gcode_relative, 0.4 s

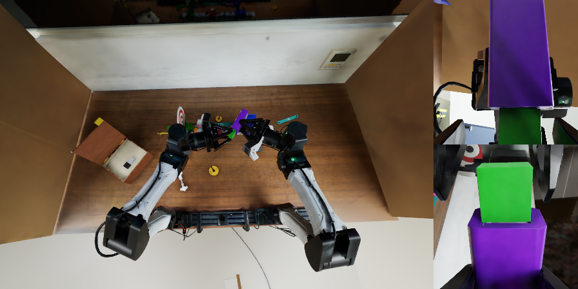R 328 -76 329, 51 86 -6, 13 0 99, 38. L 292 -25 327, 17 -99 -2, 14 1 99, 54. Camera 40 22 909, 35 0 -94, -3 -100 -1

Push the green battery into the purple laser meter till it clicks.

T1 G91 G1 X-0.3 Y0.9 Z0.6 A0.0 B0.0 C0.0 S25.6
T2 G91 G1 X0.0 Y0.0 Z0.6 A-0.3 B-0.1 C0.0 S55.3
